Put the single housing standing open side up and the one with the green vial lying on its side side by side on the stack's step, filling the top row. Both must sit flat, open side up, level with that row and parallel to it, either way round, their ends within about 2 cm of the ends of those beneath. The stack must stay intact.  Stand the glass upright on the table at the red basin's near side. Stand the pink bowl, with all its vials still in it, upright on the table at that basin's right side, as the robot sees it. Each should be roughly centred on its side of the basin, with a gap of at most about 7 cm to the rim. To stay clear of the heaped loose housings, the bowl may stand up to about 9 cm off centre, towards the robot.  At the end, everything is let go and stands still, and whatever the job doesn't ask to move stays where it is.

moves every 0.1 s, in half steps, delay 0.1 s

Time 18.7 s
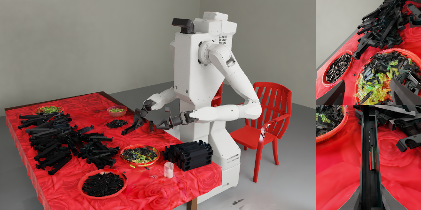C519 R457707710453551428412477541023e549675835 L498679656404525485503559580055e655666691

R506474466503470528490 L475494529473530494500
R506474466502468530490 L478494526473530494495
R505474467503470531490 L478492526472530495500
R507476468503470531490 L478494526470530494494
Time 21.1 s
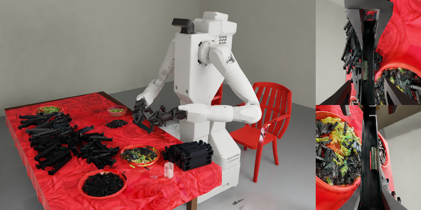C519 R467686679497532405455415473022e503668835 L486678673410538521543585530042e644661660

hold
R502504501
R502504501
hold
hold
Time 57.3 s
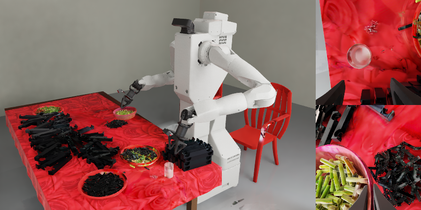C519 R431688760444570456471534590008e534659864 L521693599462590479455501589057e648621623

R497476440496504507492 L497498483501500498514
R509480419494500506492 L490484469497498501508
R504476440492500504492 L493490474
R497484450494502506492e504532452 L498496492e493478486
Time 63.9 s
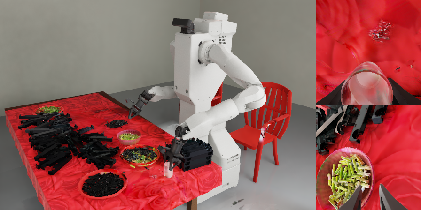C519 R448695727441567455472534590023e553677830 L515714593463591481455501589050e633621617

hold
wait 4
L500488500
L500476500
L499448504500502500490
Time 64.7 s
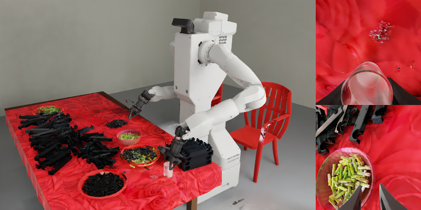C519 R448695727441567456472534590023e553677830 L515713593463591481455500589050e634619617

L496426514499506502490
L492404526499508502490
L495394533497510501490
L496390545499512502490
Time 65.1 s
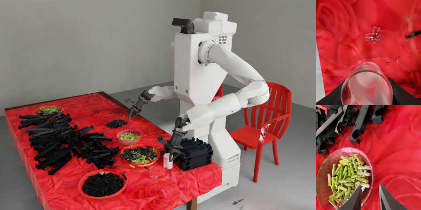C519 R448695727441567455472534590023e553677830 L514696597463591483459500591050e637613615

L495390550499514502490
L495406557498516499490
L493418565497516501490
L491446574499516502490
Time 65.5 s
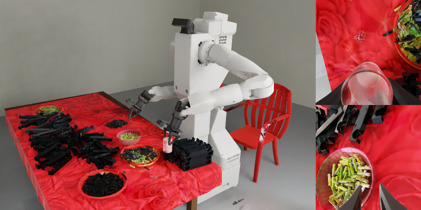C519 R448695727441567455472534590023e553677830 L514677607461591485467502595050e640606613

L494470580502518501490
L496484570500516500490
L494492570500514500490
L493496575500514500490
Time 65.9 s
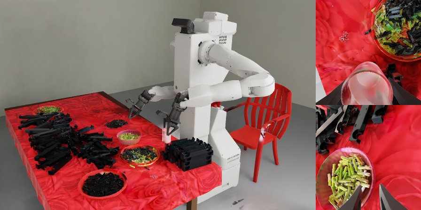C519 R448695727441567455472534590023e553677830 L513672621460591489477501597050e640604613

L489500584502516501490e482508495
L493502558502512501490e487498494
L490494554499512502490
L483482558497512505490
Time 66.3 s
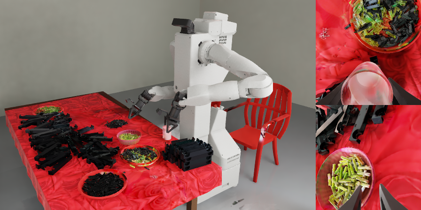C519 R448695727441567455472534590023e553677830 L513674633461592494485500599050e638606613

L486490578498516503490
L491500564503512502490
L493510560503512499490
L496516563500514500490e475516498
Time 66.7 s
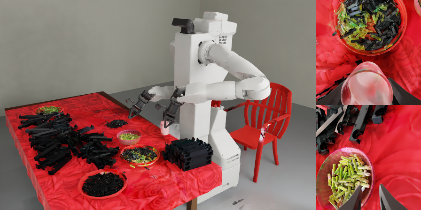C519 R448695727441567455472534590023e553677830 L511673645458591497493500600050e635609613

L494518566500514500490e472514495
L491526571503514502490
L482532555499512504490
L489542548499510502490
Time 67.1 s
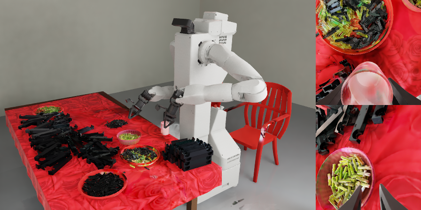C519 R448695727441567455472534590023e553677830 L509678655457590499502502600050e631613613

L498558549503510499490
L499566545503510499490e476526503
L497570537500508500490e473524504
L495538525
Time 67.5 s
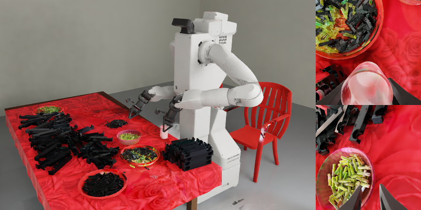C519 R448695727441567455472534590023e553677830 L512693665461592504509499600050e627618614

L482530517499504504490
L489546524501506503490
L497562527
L502542530503504499490e478512500
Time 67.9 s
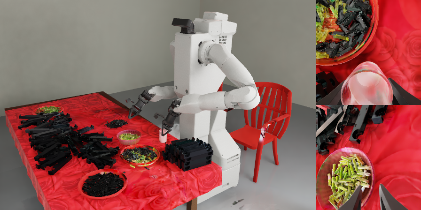C519 R448695727441567455472534590023e553677830 L509700666458591503511502599050e624622615

L499532523e479504498
L489522509499504502490
L481520499497502505490
L492524509
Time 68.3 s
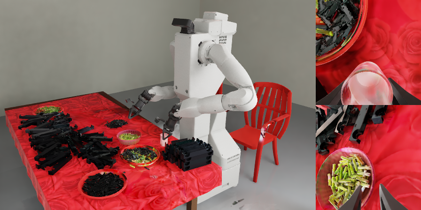C519 R448695727441567455472534590023e553677830 L509707669459591504513502599050e621624615

L500520514
L499516512
L501518510e488498497
L500518507e486496496
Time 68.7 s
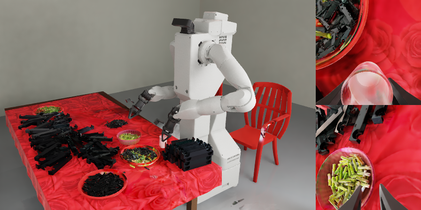C519 R448695727441567455472534590023e553677830 L509711671458591505513501599050e620625615

L496512502
L485498497
L490500501
L497506505
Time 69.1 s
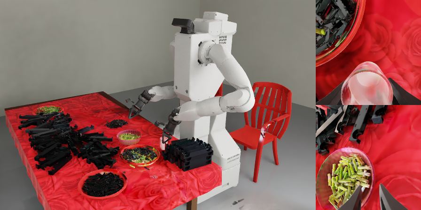C519 R448695727441567455472534590023e553677830 L510713671459591505513501599050e619625615

L497504505
L498502506
L500502507
L500502507
L500500507
L498500506
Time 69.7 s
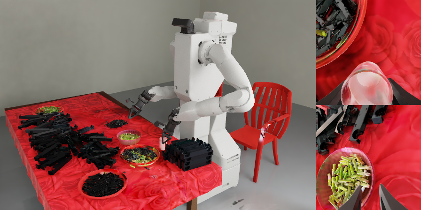C519 R448695727441567455472534590023e553677830 L509713670459591505513501599050e618625615

hold
hold
hold
hold
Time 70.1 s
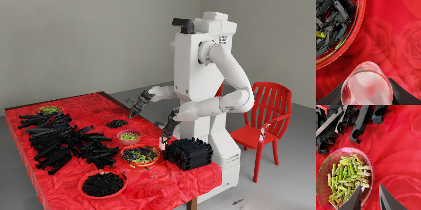C519 R448695727441567455472534590023e553677830 L509713671458591505514501599050e618625615

hold
L501500498500502500519
L500500500500502500519
L501500498500500500517
hold
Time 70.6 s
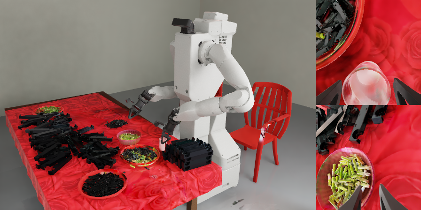C519 R448695727441567455472534590023e553677830 L509713671458591506514501599067e618625615

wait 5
L501492498
L503486499
L510466499
L514450497
